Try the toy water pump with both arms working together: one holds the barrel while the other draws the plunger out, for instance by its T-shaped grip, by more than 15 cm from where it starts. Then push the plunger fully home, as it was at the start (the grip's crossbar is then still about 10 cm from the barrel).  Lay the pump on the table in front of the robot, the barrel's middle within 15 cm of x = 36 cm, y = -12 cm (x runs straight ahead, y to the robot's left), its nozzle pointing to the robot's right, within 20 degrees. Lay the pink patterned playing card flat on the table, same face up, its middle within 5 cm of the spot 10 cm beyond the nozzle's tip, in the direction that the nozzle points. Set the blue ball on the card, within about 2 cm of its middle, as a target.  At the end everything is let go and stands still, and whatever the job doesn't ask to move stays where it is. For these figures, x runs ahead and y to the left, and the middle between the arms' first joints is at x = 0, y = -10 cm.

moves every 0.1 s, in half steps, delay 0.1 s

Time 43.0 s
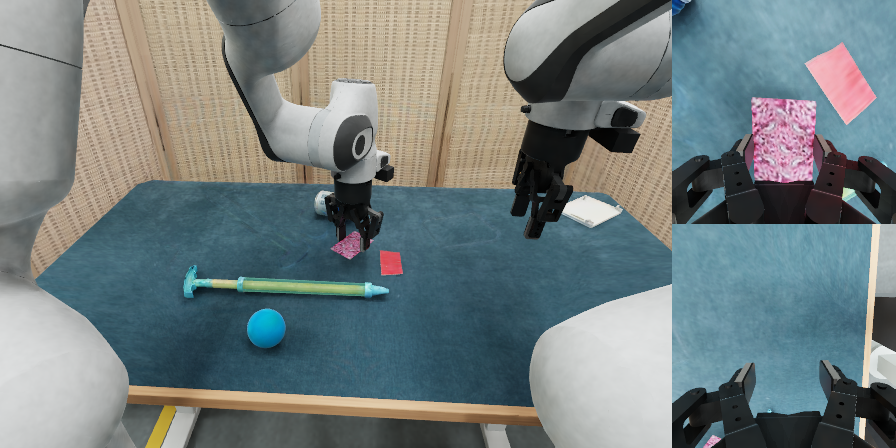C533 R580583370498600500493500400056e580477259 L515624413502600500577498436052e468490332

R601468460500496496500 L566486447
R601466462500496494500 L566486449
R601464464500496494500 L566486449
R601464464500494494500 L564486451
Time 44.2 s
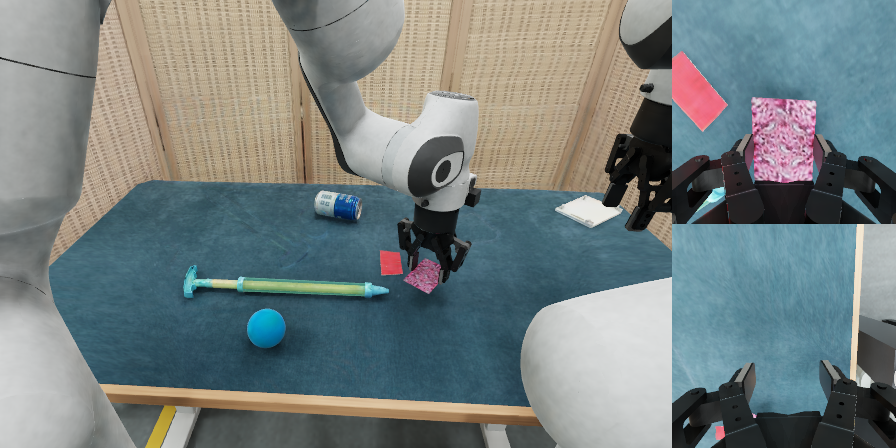C533 R609575364497600502492501400056e579480251 L550623386502600500577498436052e479490324

R517492481498494494500 L526538504
R517492481498494494500 L523542508
R515492483498496496500 L519532511
R509492487 L515530513
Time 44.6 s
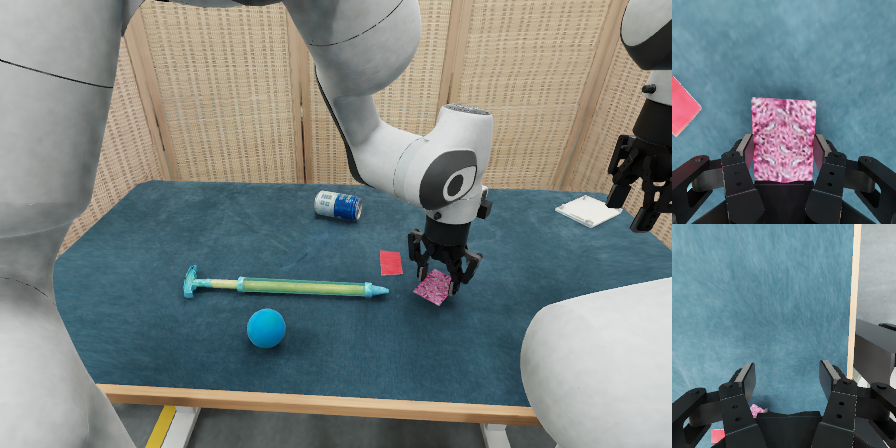C533 R610575362499600500494500400056e579480251 L553628383501600499577498436052e482493324

R504494494 L511524515
L509522517
L507520517
R498504500 L507514517
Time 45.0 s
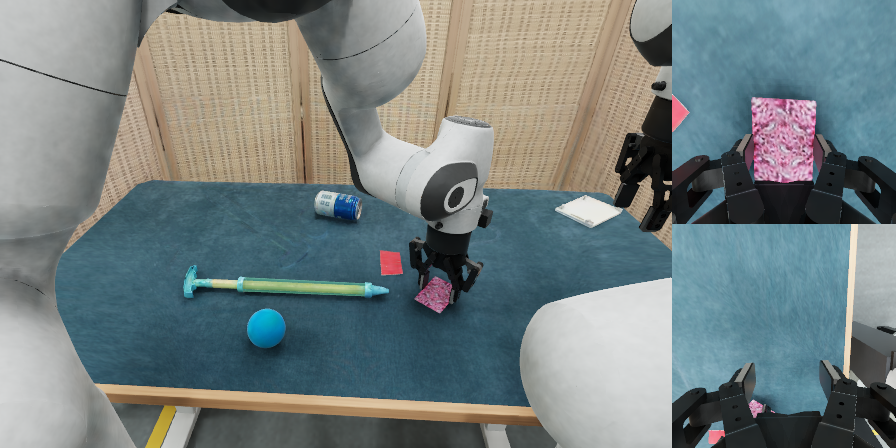C533 R611574361499600501495500400056e579480249 L554632383501600499577498436052e484495326

R498504500 L507514517
R498504500 L507516517
R498504500 L507512517
R500504500 L507512517
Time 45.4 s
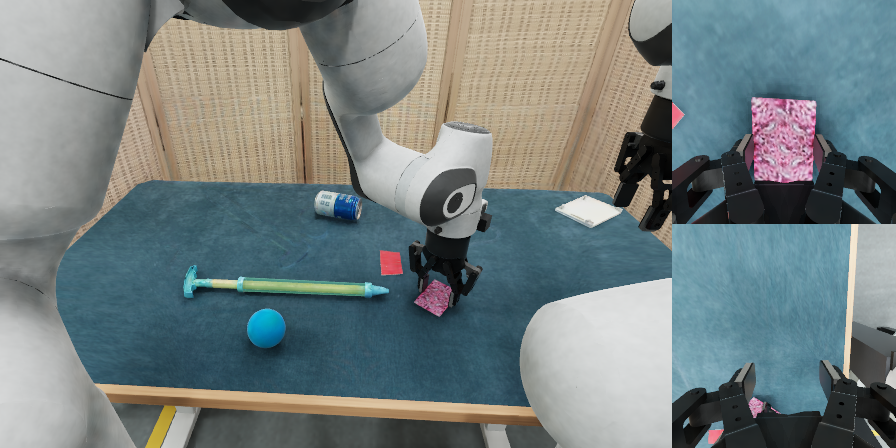C533 R611574361500600500495500400056e579480249 L554634383501600499577498436052e485496327

R500506500 L507512517
R500506500 L507508517
R500506500 L507506517
R500504500 L507502517
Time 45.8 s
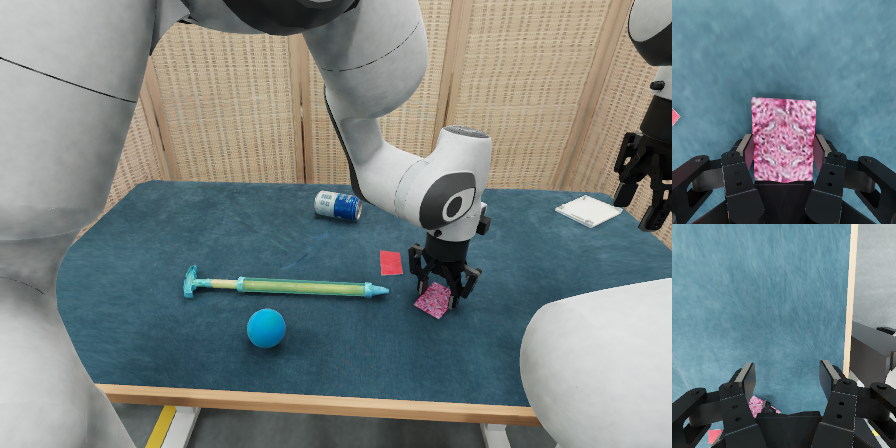C533 R611574361500600500495500400056e579480249 L554636383501600499577498436052e485497327

L507502517
L505500516
L503502510
L498502506
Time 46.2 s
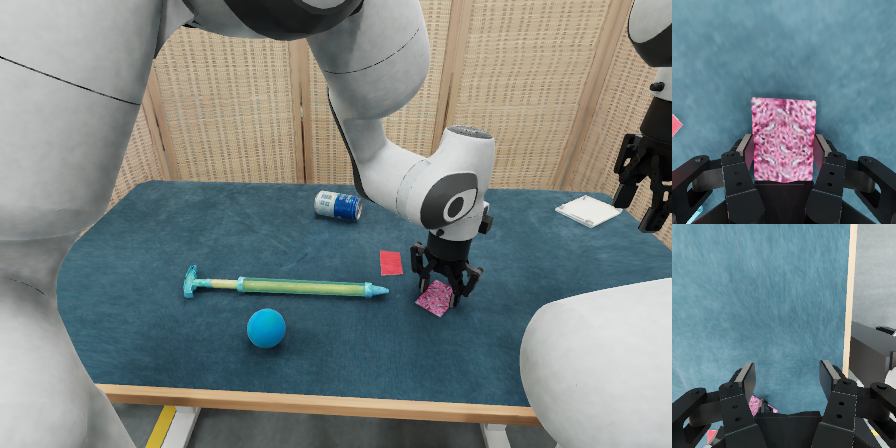C533 R611574361499600500495500400056e579480249 L555636385501600501577500436052e486498328

L496500502
L494500500
L494500498
L496498498
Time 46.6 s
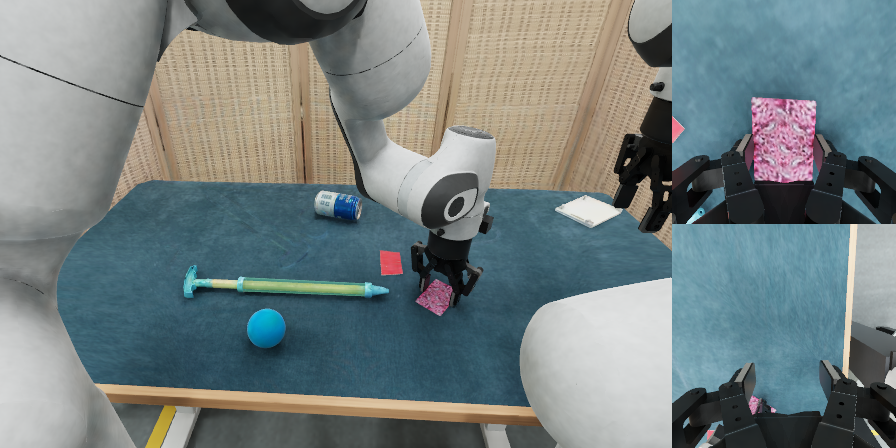C533 R611574361499600500495500400056e579480249 L555636386500600501577500436052e486498328

hold
hold
hold
L500498498498502500533
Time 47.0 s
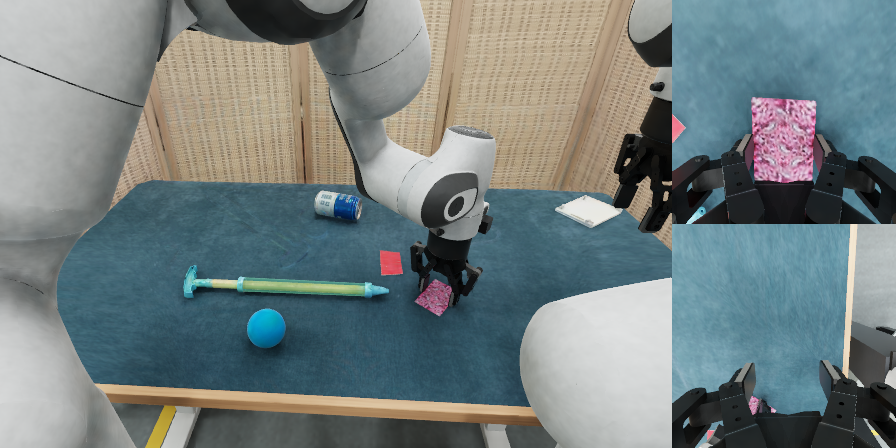C533 R611574361499600500495500400056e579480249 L555636385500600500577500436052e486498328

L500498498498502500533
L500498498500502500533
L502498500500502498527
L502498500500502498515
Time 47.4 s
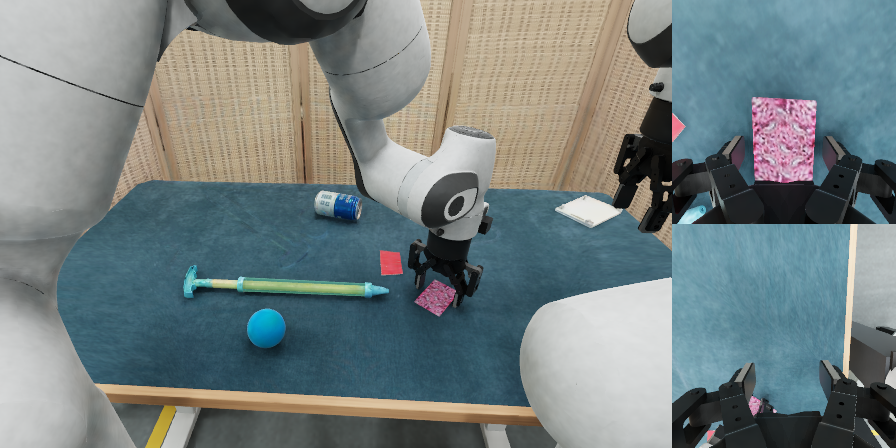C533 R611574361500600500495500400056e579480249 L555636385499600500577501436075e486498328

hold
hold
hold
hold
hold
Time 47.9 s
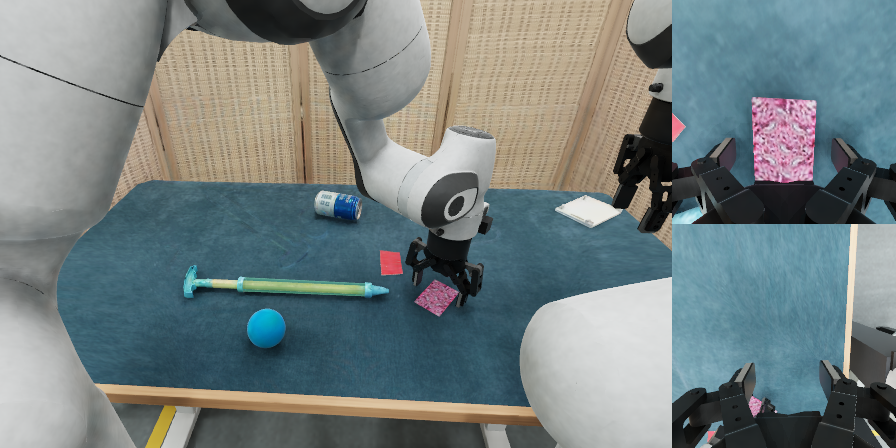C533 R611574361500600500495500400056e579480250 L555636385499600500576501436085e486498328

hold
hold
hold
L500484500
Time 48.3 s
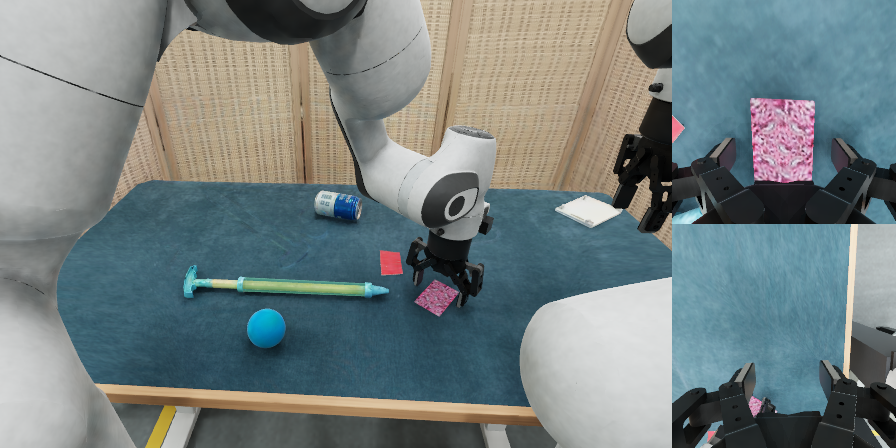C533 R611574361500600500495500400056e579480250 L555636385500600500576500435085e486498328

L498470500
L496442498
L492420495
L471410484
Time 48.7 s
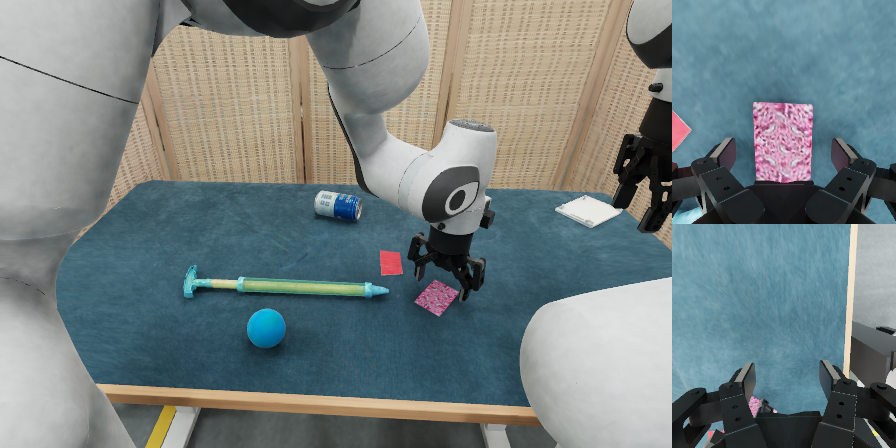C533 R611574361500600500495500400056e579480250 L556632386501600501576500435085e484497327

L452408476
L425426464
L406444455
L394466448496498502500
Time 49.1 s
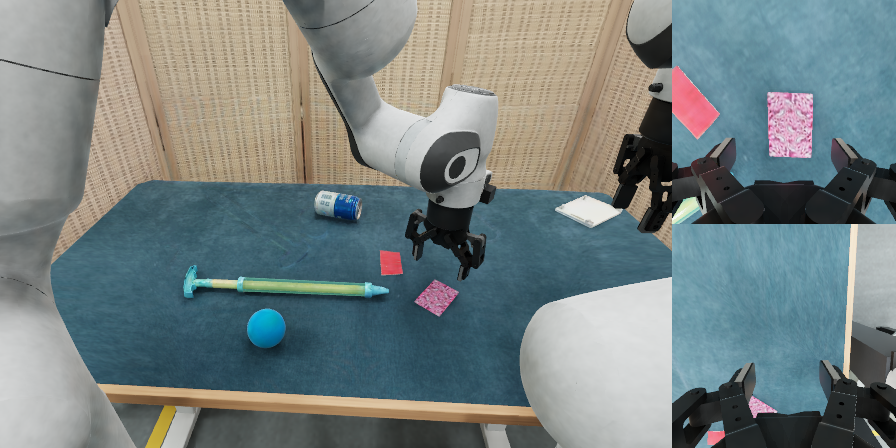C533 R611574361500600500495500400056e579480250 L552620387501600502576501435085e478490322

L389478444494498502500
L391488444
L393492446
L396494450
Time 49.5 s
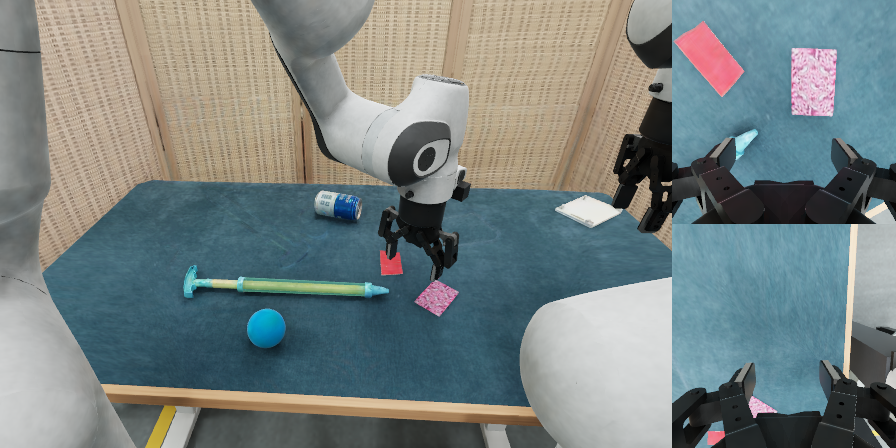C533 R611574361500600500495500400056e579480250 L538616381499600500575501434085e470483317

L396492450
L396492452
L396490452
L396490454
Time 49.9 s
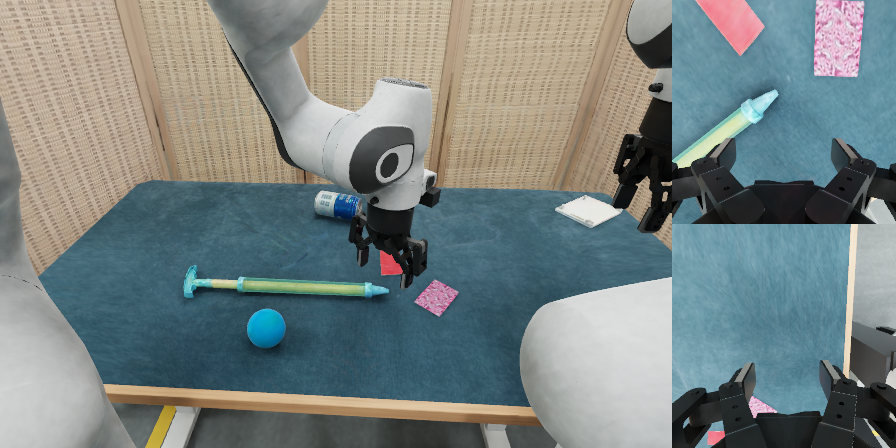C533 R611574361500600500495500400056e579480250 L524616376498600500575501434085e463478311

L396490454
L396490454
L398490454
L398490454502496496500
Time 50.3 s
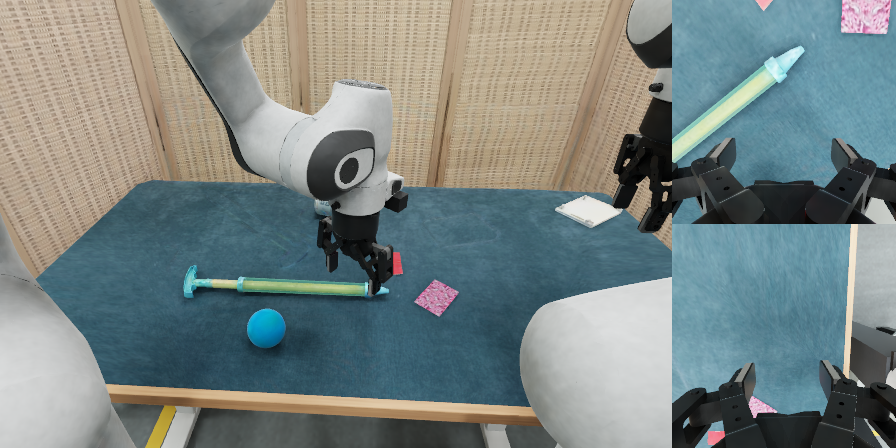C533 R611574361500600500495500400056e579480250 L509616372498600500575501434085e455475305

L400490454502496496500
L400490454
L400490454
L427490464
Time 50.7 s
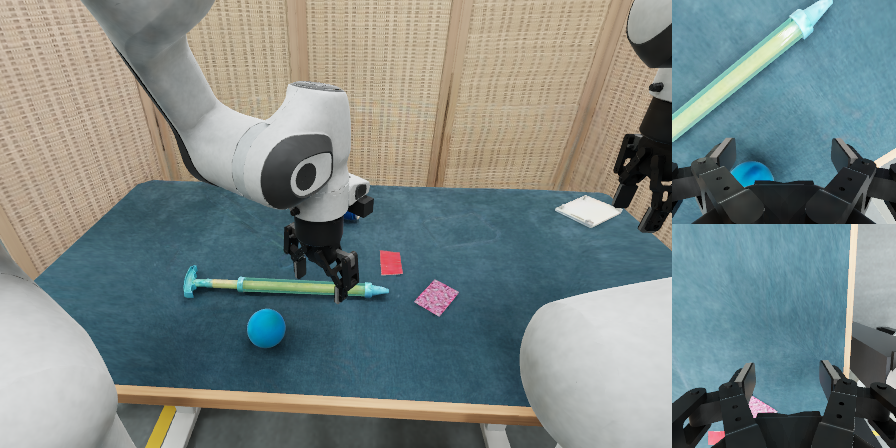C533 R611574361500600500495500400056e579480250 L495615367499600500576501435085e448473298

L433492467
L440492471
L440494473
L452496478
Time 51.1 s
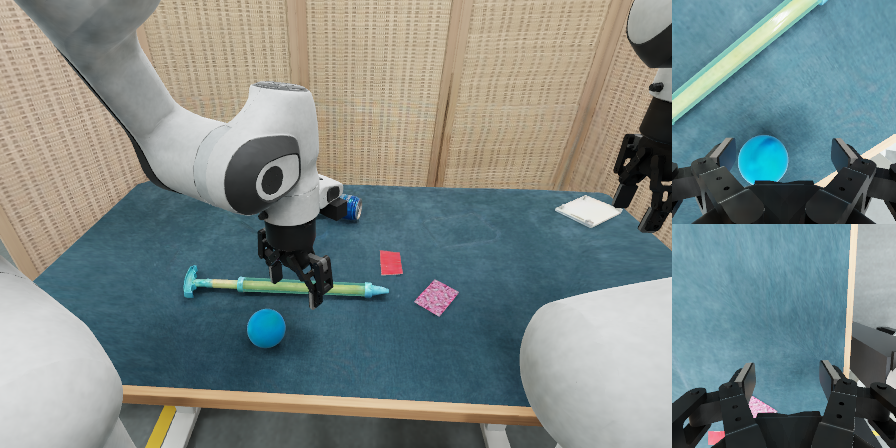C533 R611574361500600500495500400056e579480250 L486614363499600499576500435085e443472291

L456496479
L462496481
L463498483
L465498483
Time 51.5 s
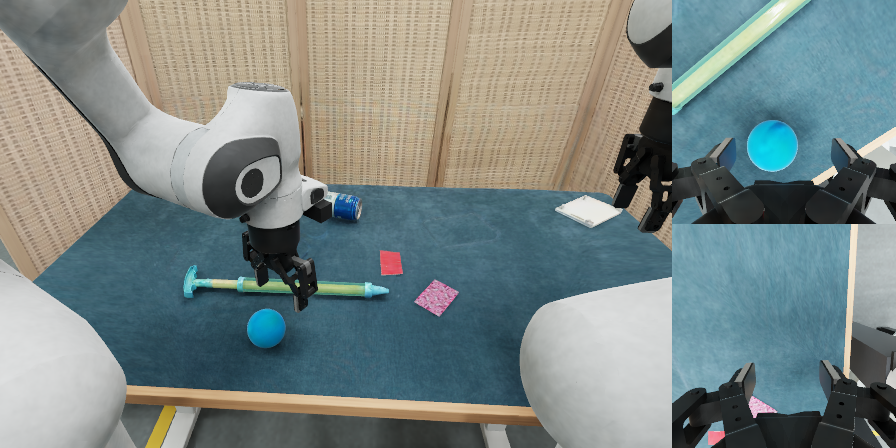C533 R611574361500600500495500400056e579480250 L481614361500600500576500435085e440472288

L467498485
L471498484
L477496486
L477496486
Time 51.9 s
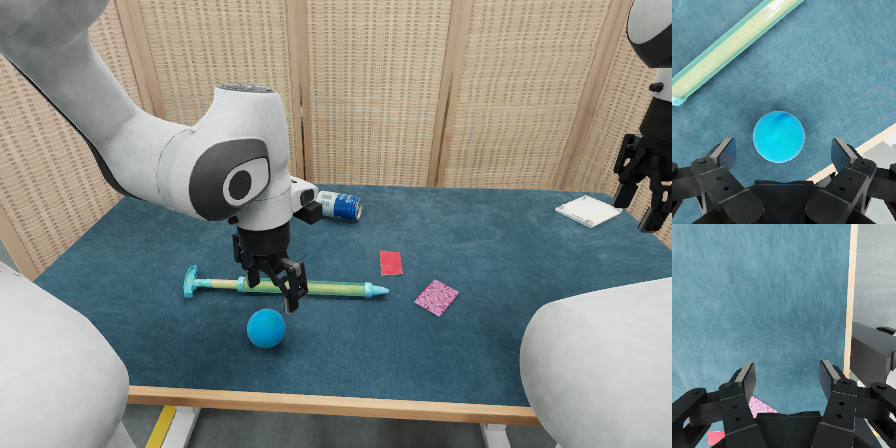C533 R611574361500600500495500400056e579480250 L477614360500600500576500435085e438472285

L477498486
L479498486
L481498487
L485498489
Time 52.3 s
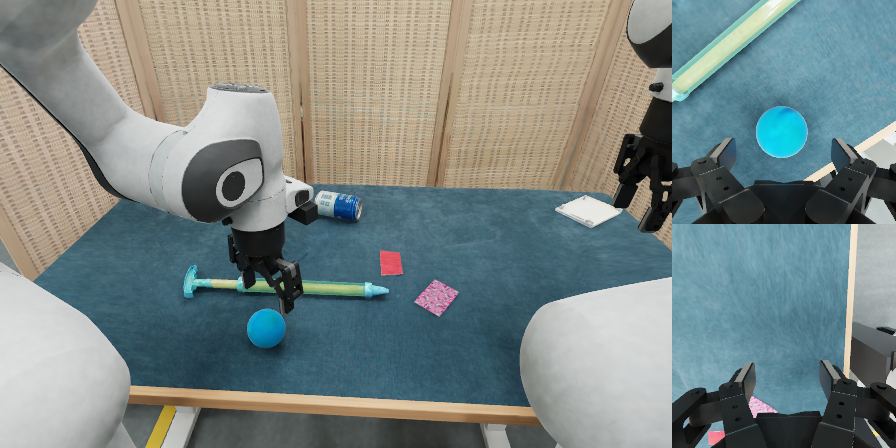C533 R611574361500600500495500400056e579480250 L476614359500600500576500435085e437472284

L487498491
L489498491
L489500491
L491500491
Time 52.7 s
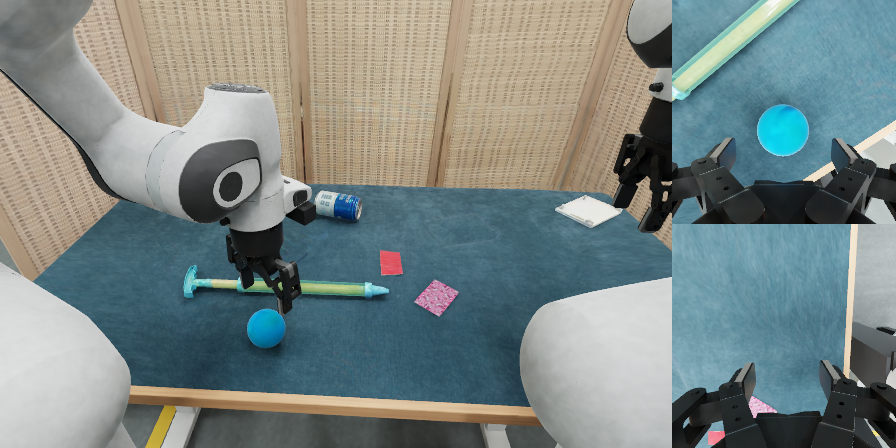C533 R611574361500600500495500400056e579480250 L475614359500600500576500435085e437472283

L495498492
L500498496
hold
hold
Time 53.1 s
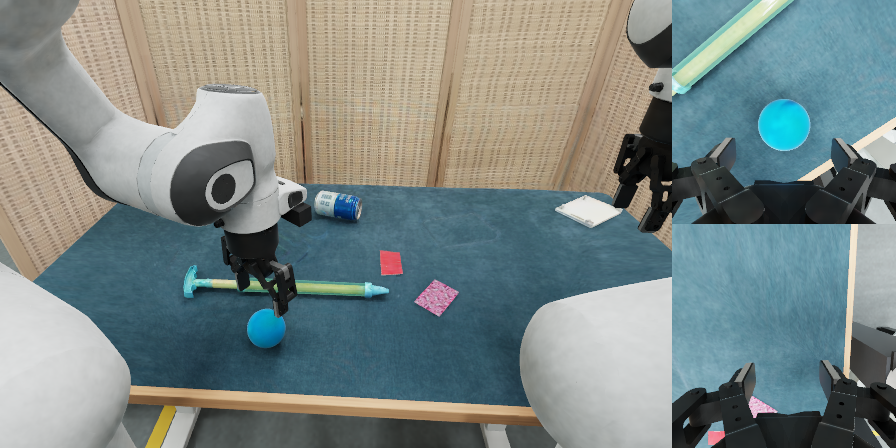C533 R611574361500600500495500400056e579480250 L474614358500600501576500435085e436472282

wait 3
L502514500
L502526500
L502548500
L502564502
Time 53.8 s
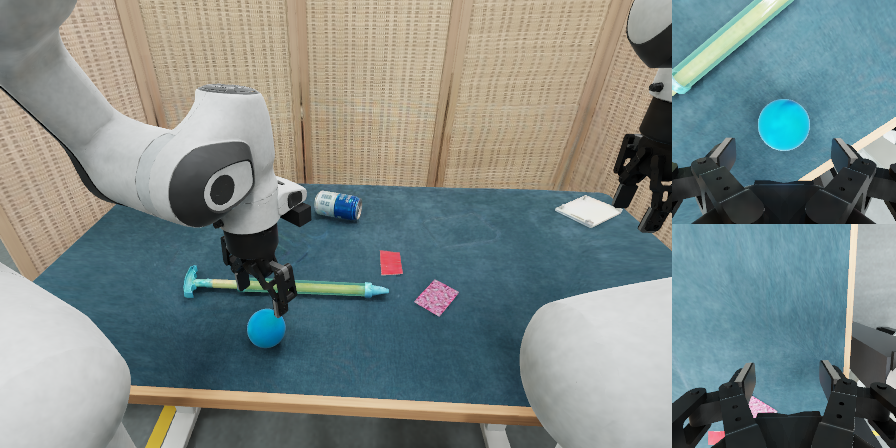C533 R611574361500600500495500400056e579480250 L474614358500600501576500435085e436472282

L502568502
L502568504
L502560506
L504552506
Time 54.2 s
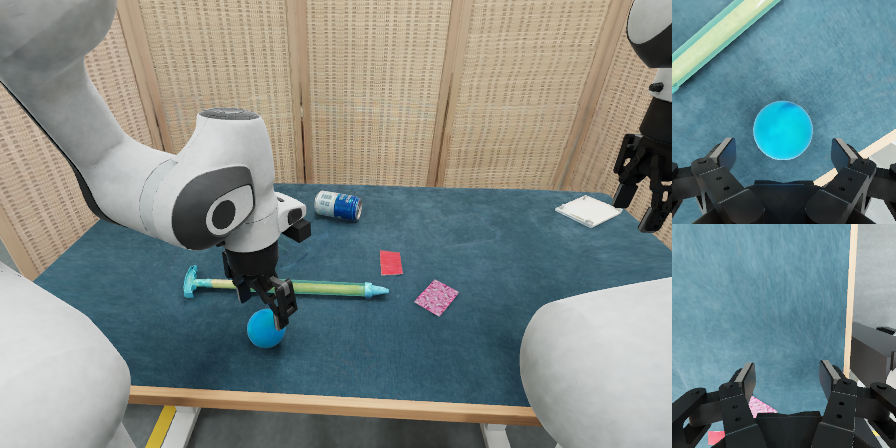C533 R611574361500600500495500400056e579480250 L474621357501600502576501435085e440472289

L505542508
L505534510
L507530511
L507530513
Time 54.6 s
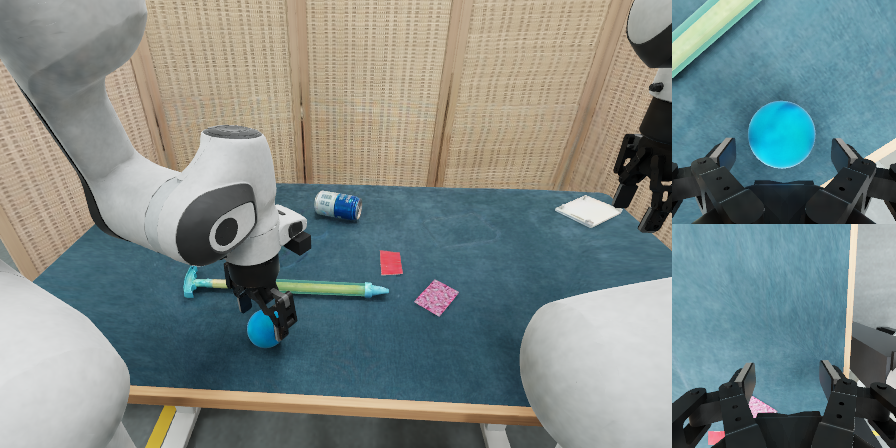C533 R611574361500600500495500400056e579480250 L473626357500600501576501435085e443472296

L507532513
L507530513
L507526513
L507522513
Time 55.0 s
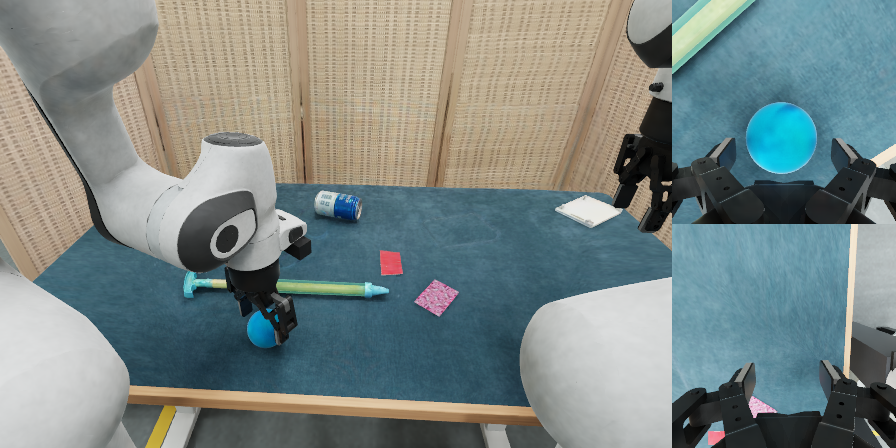C533 R611574361500600500495500400056e579480250 L473628357500600501576501435085e445473299

L507518513
L507516513
L505514512
L502512506
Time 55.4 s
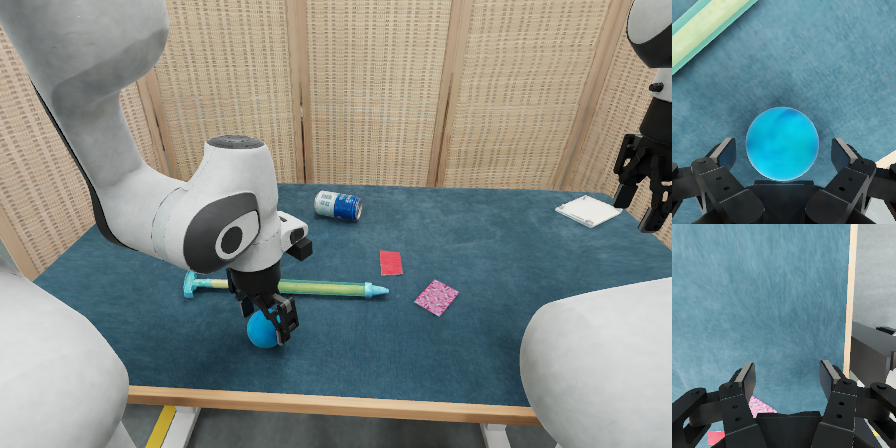C533 R611574361500600500495500400056e579480250 L474629358500600501576500435085e447473301

L502508504
hold
hold
L500496498
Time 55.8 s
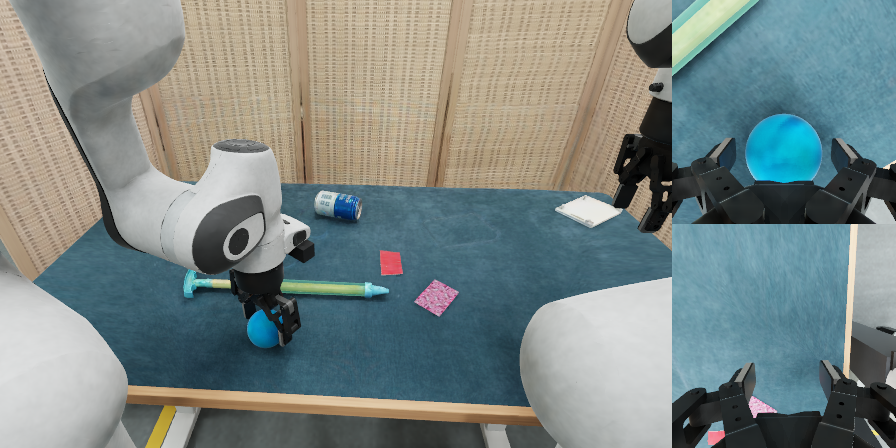C533 R611574361500600500495500400056e579480250 L474631359500600500576500435085e449474304

L500494498
L500494498
L500494498
L500494498
L500494498
L500494498
L500494498
L498494496
L498496496
L498498494
L495500492
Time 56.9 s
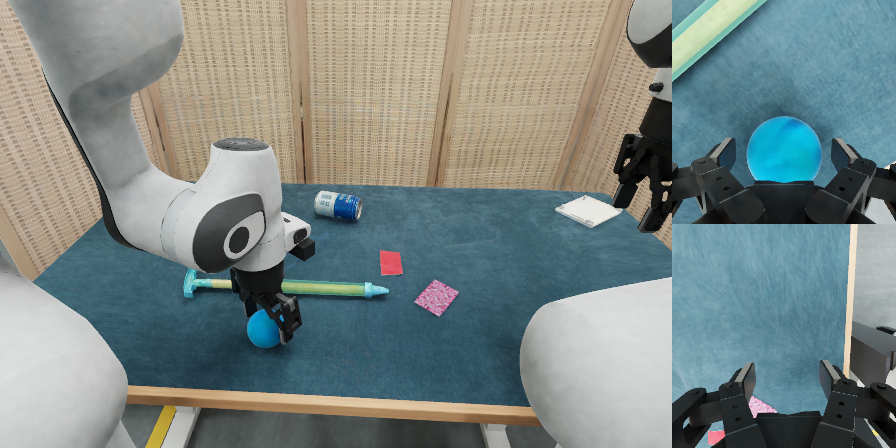C533 R611574361500600500495500400056e579480250 L475630359500600501576500435085e448474304

L495500492
L498500494
hold
hold
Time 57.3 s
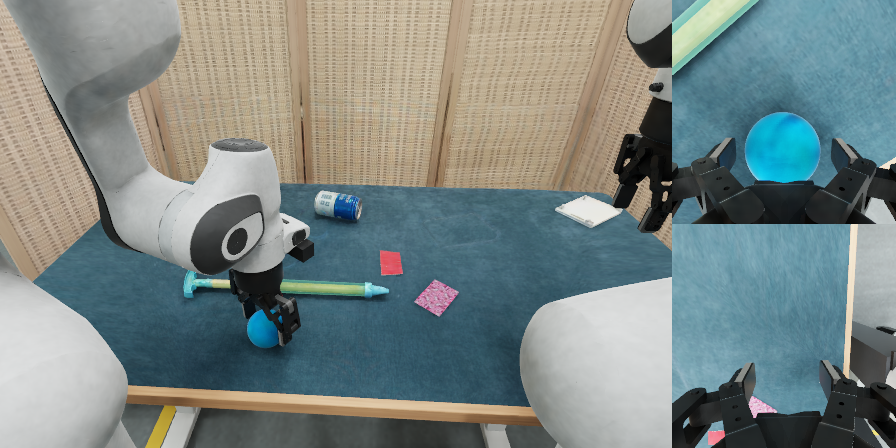C533 R611574361500600500495500400056e579480250 L474630358500600501576500435085e448474303

hold
hold
L500500502498500500460
L500500502498500500460
L500500502498500500460
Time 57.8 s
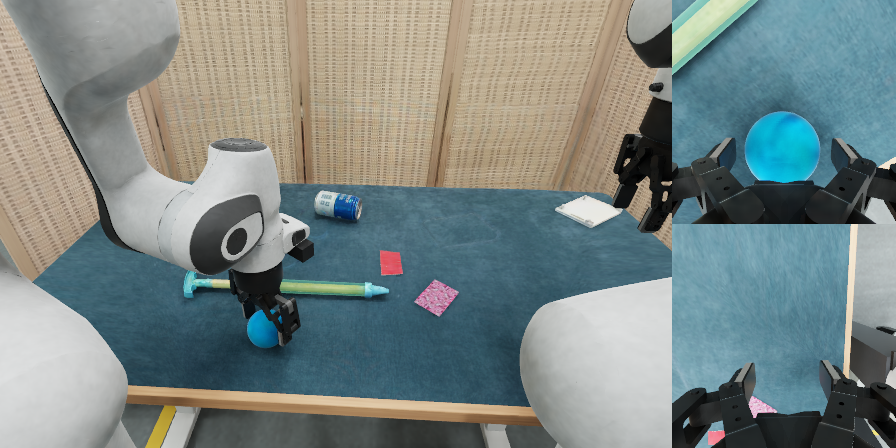C533 R611574361500600500495500400056e579480250 L474630358500600500576500435077e448474303

L500500502500500500460
L500500504500500500460
L500502504500500500460
L500502502500500500460
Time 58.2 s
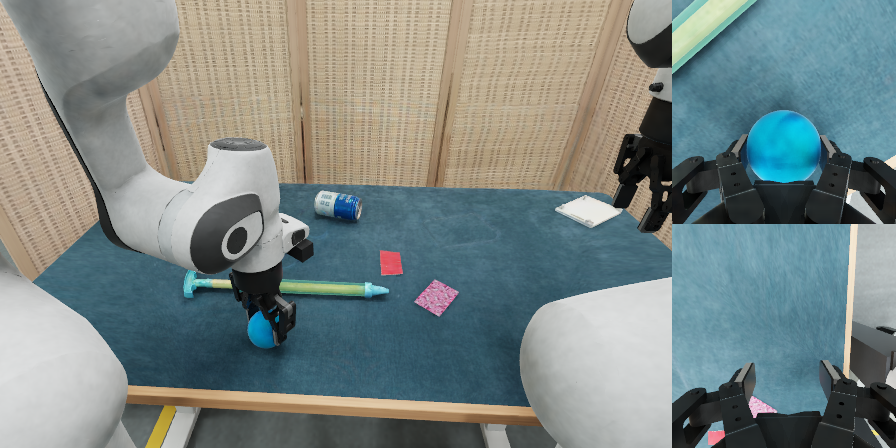C533 R611574361500600500495500400056e579480250 L474630358500600500576500435058e448474303

L500502502500500500460
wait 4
L500488502
L500472502
L506448506
